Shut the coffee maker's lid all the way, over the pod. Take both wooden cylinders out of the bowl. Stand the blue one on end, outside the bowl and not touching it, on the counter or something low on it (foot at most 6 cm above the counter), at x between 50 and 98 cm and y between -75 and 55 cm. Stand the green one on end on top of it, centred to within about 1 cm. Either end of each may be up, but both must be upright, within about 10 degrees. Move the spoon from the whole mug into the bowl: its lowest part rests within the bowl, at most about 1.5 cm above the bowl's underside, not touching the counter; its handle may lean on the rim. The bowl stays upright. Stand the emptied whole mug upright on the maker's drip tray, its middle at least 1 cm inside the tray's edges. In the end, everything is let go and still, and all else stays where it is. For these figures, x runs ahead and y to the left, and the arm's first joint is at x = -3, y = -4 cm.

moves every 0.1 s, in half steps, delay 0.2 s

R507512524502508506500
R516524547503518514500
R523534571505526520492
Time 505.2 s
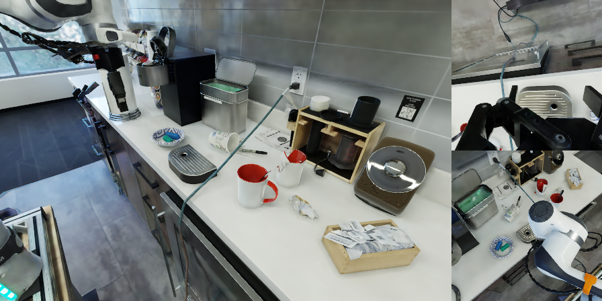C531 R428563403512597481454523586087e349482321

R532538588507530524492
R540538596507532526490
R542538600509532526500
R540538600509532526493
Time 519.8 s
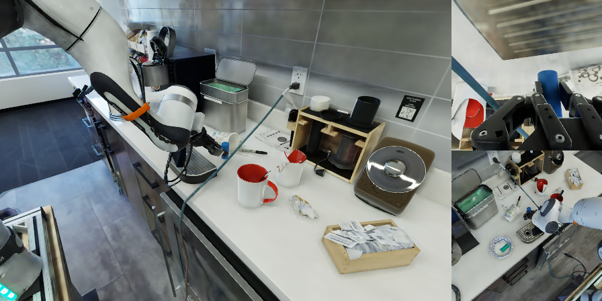C531 R503612425569566531460499592028e405495350

R490528502500494498490
R488526499
R486522499
R484520497500496504490
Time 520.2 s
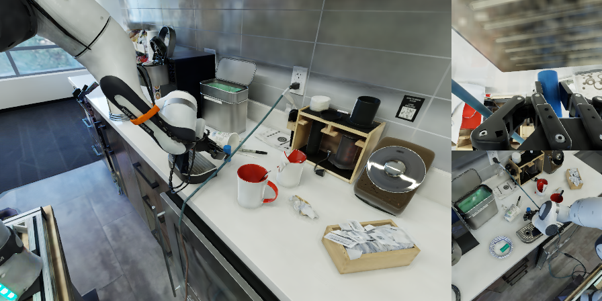C531 R505615426571563532459500591028e408497351

R484518497498496504490
R484518495498496504490
R484518495498494504490
R482516497498494504490
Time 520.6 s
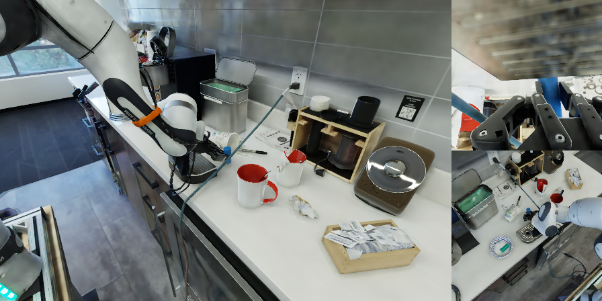C531 R505617426571562532459500591028e409498351

R484514497498496504490
R484510497500496504490
R484510497500496504490e504500490
R482510497498496504490
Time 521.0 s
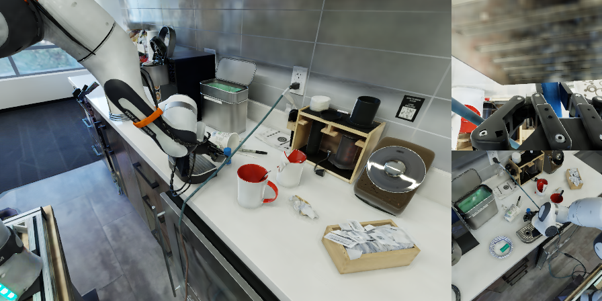C531 R505618426571562532459500591028e409498351

R484510493498496504490
R486508491
R486506493
R488502495
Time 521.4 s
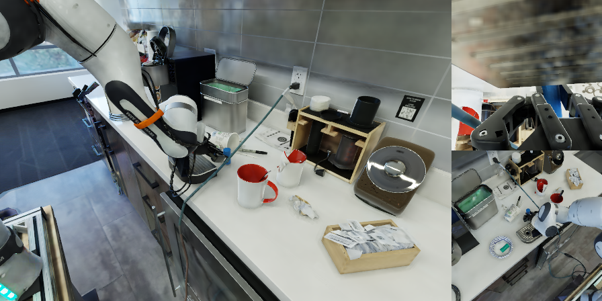C531 R505618427571562533458499591028e410499350

R490500496
R492498496
R492498496
R492498496
R494498496
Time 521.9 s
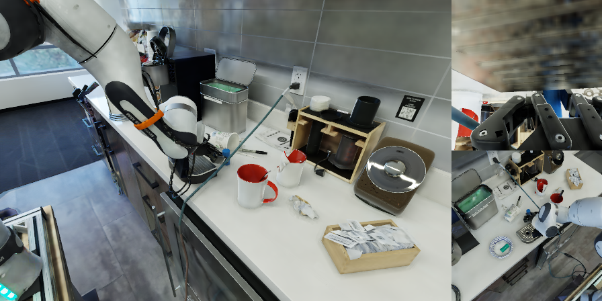C531 R504619426570563534457499590028e410499350

R496498496
R498498498
hold
hold
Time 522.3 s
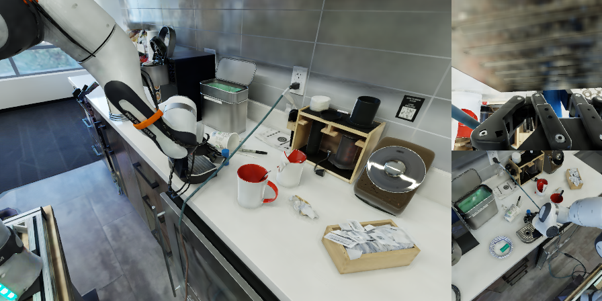C531 R503619426569564534457500590028e410498350

hold
hold
R502498500500502500522
R502498500500502500522
R502498500500502500522
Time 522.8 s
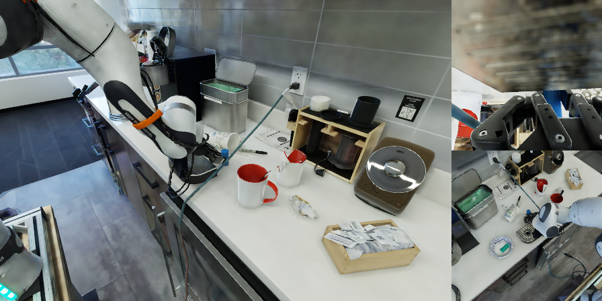C531 R503619426569564534456500590028e410498350

R504498500500502500515
R504498500500502500505
R504498500
hold
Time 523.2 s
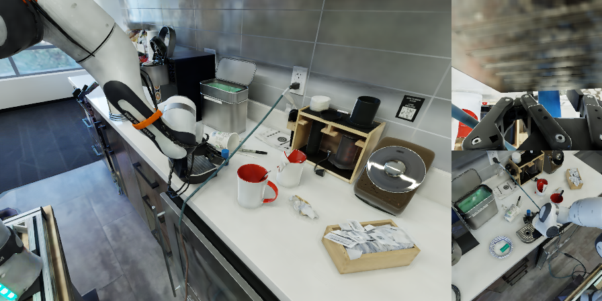C531 R503619426569564533457500590050e410498350

hold
hold
hold
hold
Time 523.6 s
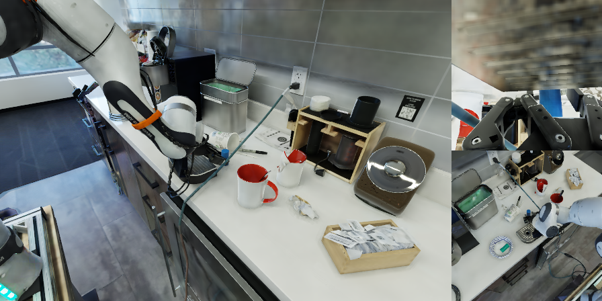C531 R503619426569564533457500590050e410498350

hold
R488474497
R478448493
R460430488502506510500
R447422484503512520500
R435434483505518528500
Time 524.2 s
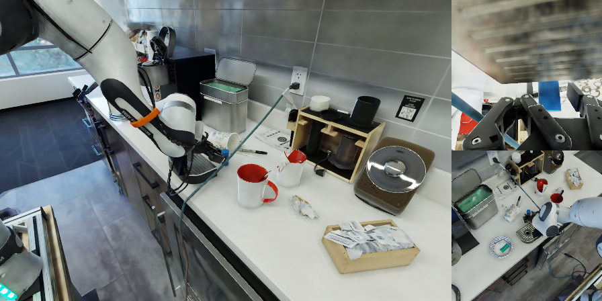C531 R502616426569564533458499591050e408497349

R443456485505516522500
R439476485503516524500
R447492484501514520500
R443498487501516526500
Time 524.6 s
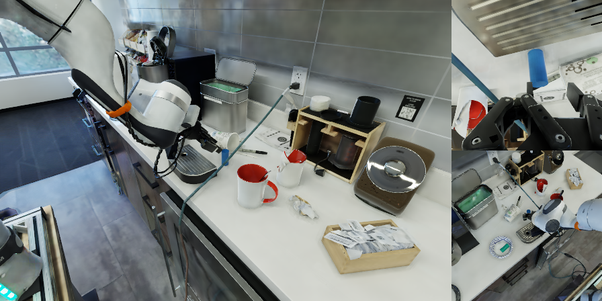C531 R497606426564570530465492593050e400492347

R449500488499514522500
R440498489501516526500
R445500487499514522500
R434502491499516526500
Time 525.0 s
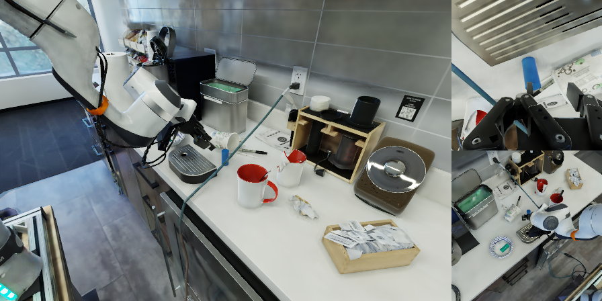C531 R490603426557578527475485596050e394488345

R443506487495514520500
R430506489495518528500
R420506492496524534500
R410504500498528542500
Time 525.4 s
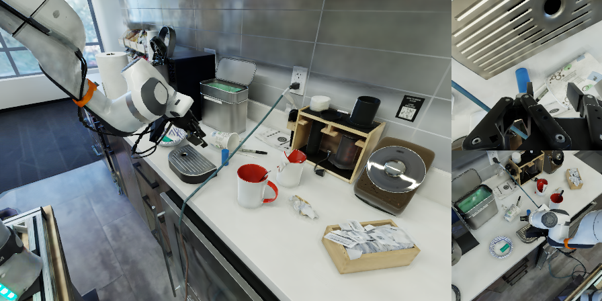C531 R483601429550583526484479596050e389486343

R404504508498528546500
R401506514498528548500
R405508522498528548495
R410510532500528548495
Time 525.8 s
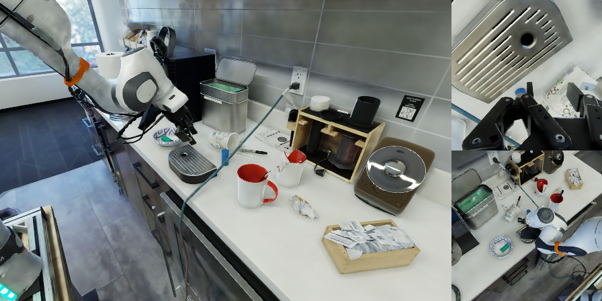C531 R474600431538589524500475597050e384484343

R418510544500528550500
R422512553500528550500
R427514561502528552500
R433520569502530552500
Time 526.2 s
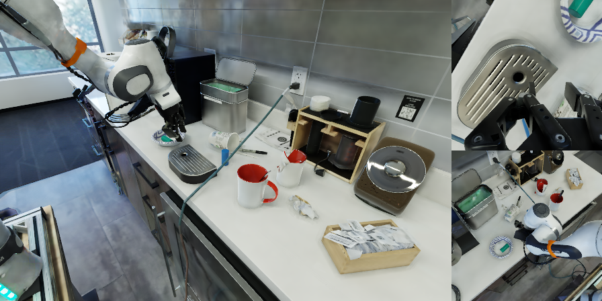C531 R460599436518596522522474594045e380484343

R436528577502532554500
R440532581502534554500
R442536585501534556500
R444538586501532556500
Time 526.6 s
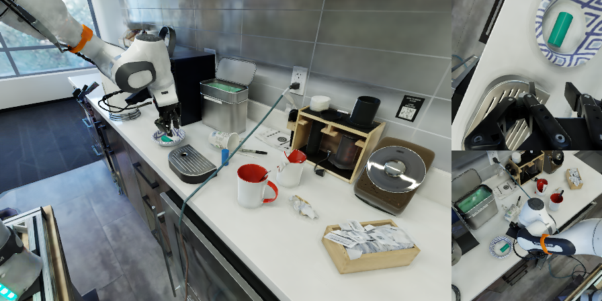C531 R451599444500597525541477588045e383485345

R459532564498524544500
R463534560498522540500
R465532554498520540500
R464530554498520540500
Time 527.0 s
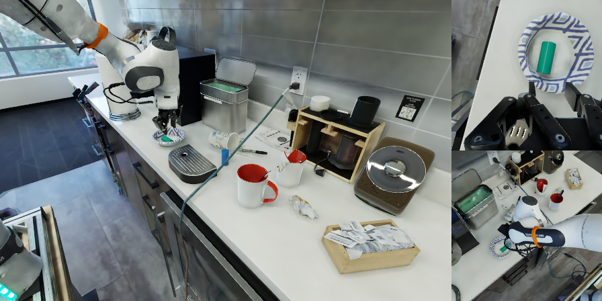C531 R445602454484594530556484581045e389488350

R470526541499516532500
R476528533497512528500
R477530525497510524500
R477528523497510524500
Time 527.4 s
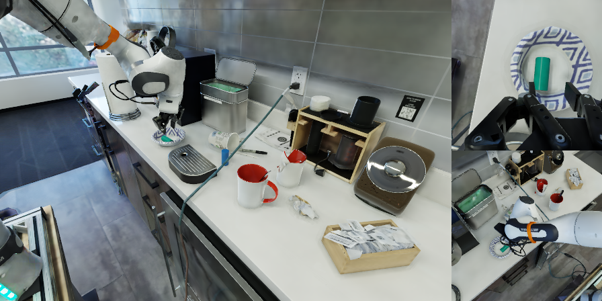C531 R442605459475591533565490576045e394491354

R479528521497508522500
R481526519497508522500
R481526519497508520500
R481526517497508520500
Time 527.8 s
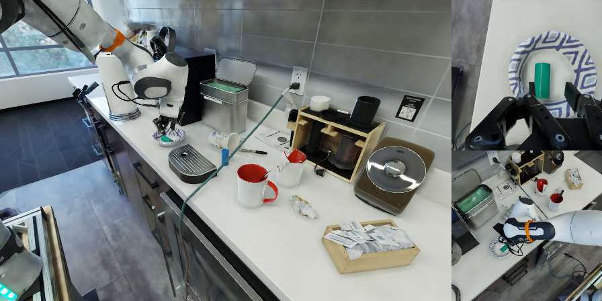C531 R441608462472589535568493573045e396492355

R483522517497508518500
R485518513497506516500
R489512514497504514500
R489510512495504512500
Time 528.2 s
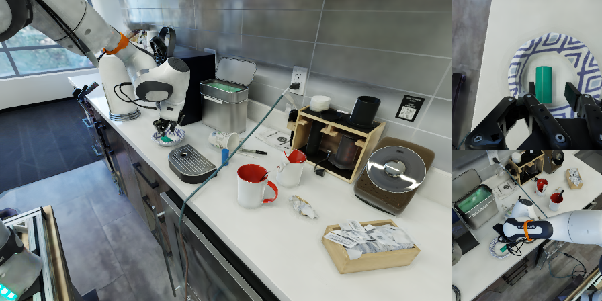C531 R440611463469588536569495572045e398494356

R489508512495504512500
R488508509495504512500
R490508506496502510500
R496508502498500508500
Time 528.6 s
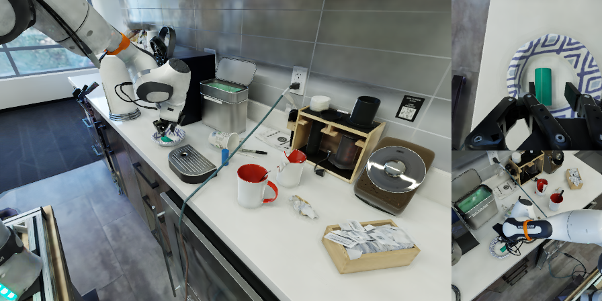C531 R439611464468587536571496571045e399494357

R500504500
R500502498
hold
R498498496
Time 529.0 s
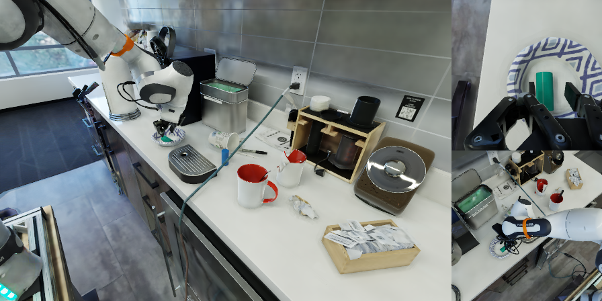C531 R438612464465586536571500570045e401496357

R498498496
R498498496
R500498496
R500498496
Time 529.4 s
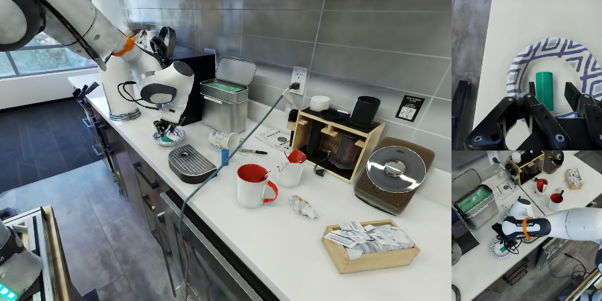C531 R438612465464586536571500571045e401496357

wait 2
R496510500500500500494
R494522504500500500494
R492532508500502500495
R490542510
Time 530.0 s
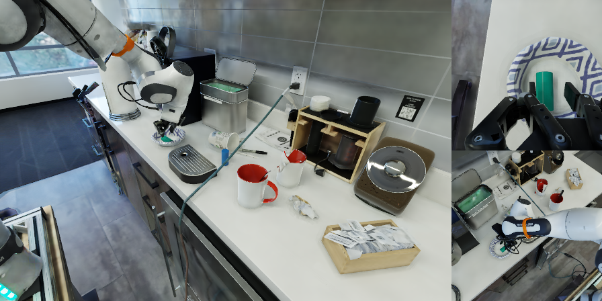C531 R438612465464586536571500571044e401496357

R491548512
R495548514
R497544514
R497538514
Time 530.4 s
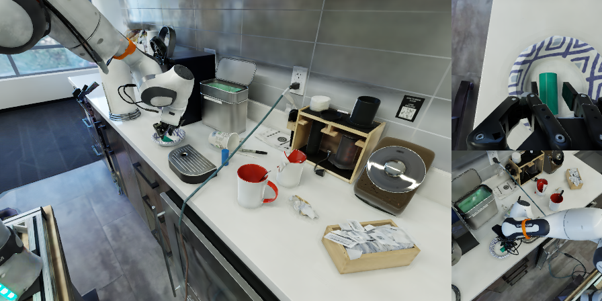C531 R437615465463586535571502571039e402497358

R499530512502502494500
R501524512502502494500
R502520510502502494500
R502516508500500494500
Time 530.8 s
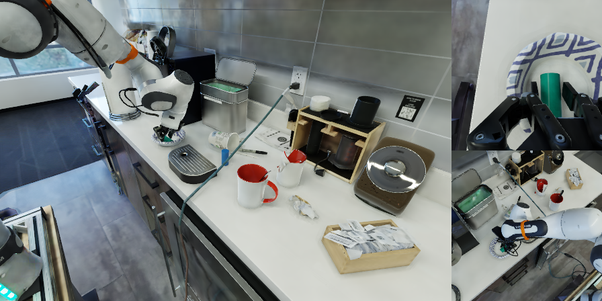C531 R436619465462586535571503570039e404499360

R502516508
R502516508
R502514508502502496461
R502514508502502496461
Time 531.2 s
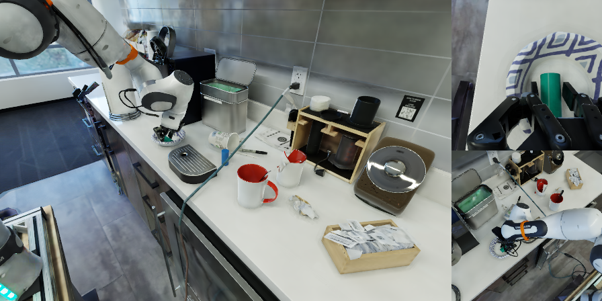C531 R436620465463586535571502571039e404499360

R502510504500502498464
R500508500500502498472
R500508498500502500472
R500508496500500500472
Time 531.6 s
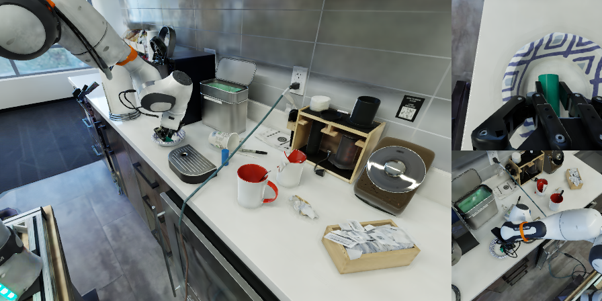C531 R436621467464587535571500570027e404499360

R500508496
R500508496
R500506496
R500506496
R500492496
R500478496
R500460496
R500442496
R498426496
R498410496
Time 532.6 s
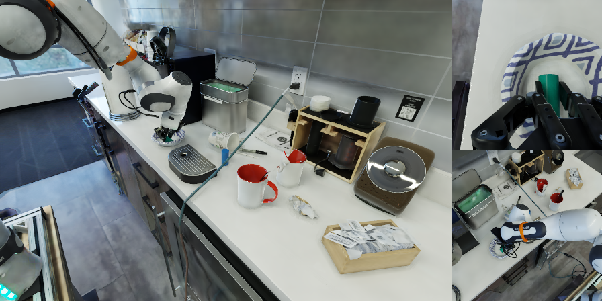C531 R436621467465587536571500570027e404499361

R494418494
R492432492
R492450492
R492462490
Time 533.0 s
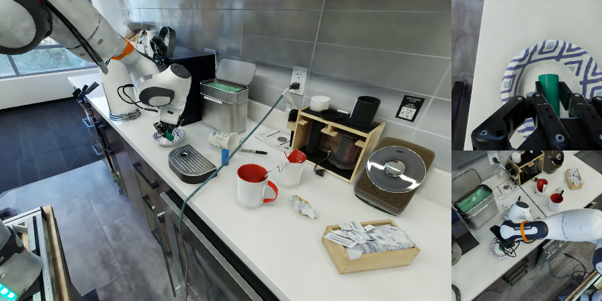C531 R437614468467587537572499569027e402497359

R492466490
R494468492
R496474494
R498484498
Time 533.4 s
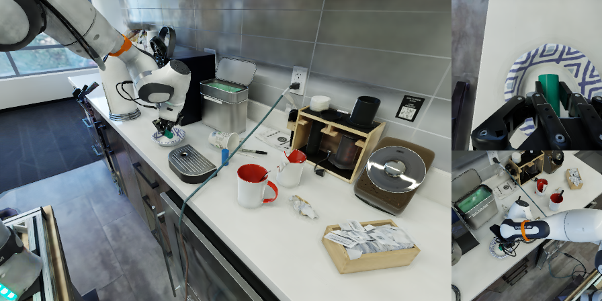C531 R437612467466587536572500570027e400496358

R500496500
R500504502
R500506502
R500506504
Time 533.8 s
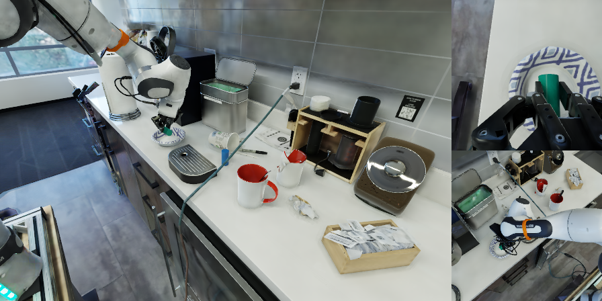C531 R436608466465587536571500570027e399495357

R500506504
R502506504
R502506502
R502506502
R502504504
R502502504
R504500504
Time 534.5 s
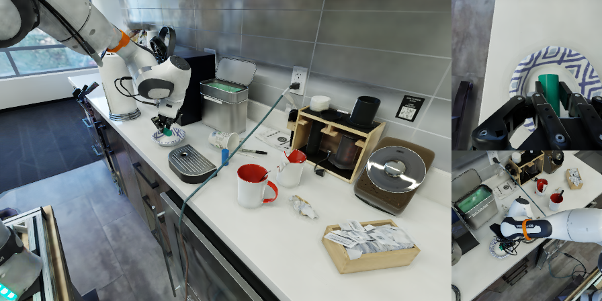C531 R436609466464587535571501570027e399495357

R504498504
R504498504
R502500504
hold
hold
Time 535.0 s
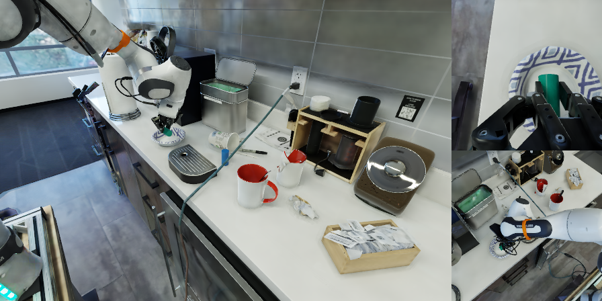C531 R436609466464587535571501570027e400495357

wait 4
R514478493493498486490
R529456483485494473490
R545444472478492463490
R552436462474492459490
R558440451472492457490
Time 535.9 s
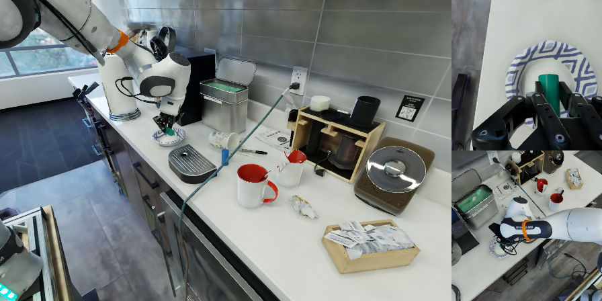C531 R440608466470590531569498572027e399495357

R561448441470492459490
R565458435468490459490
R567464433468490461490
R569468433468490461490
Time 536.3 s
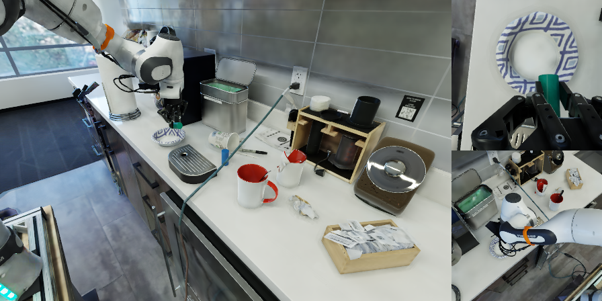C531 R449601462489597520565492575027e395492356

R569470433468492461490
R569474433468492459490
R569474435468492459490
R567476435468490459490
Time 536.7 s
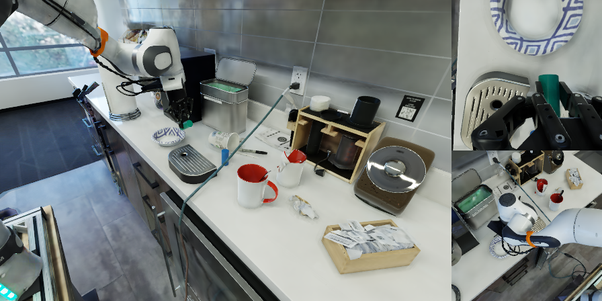C531 R461598454510599506559489580027e394491355

R567476435468490459490
R569480435470492459490
R569484433470492459490
R567492433468492459490
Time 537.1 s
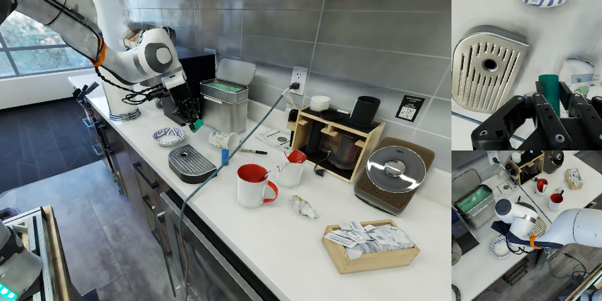C531 R475595446535593492550489586027e393492356

R565500433468492459490
R565508435468492461490
R565512435468490461490
R563516437470492461490
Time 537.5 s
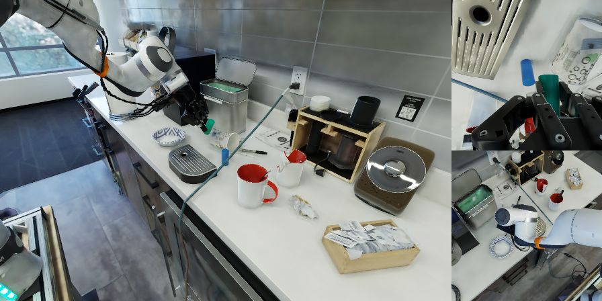C531 R488594438556581482543490590027e394492357

R557518443472492463490
R538516454477496473490
R526518463479496477490
R519516469481496479490
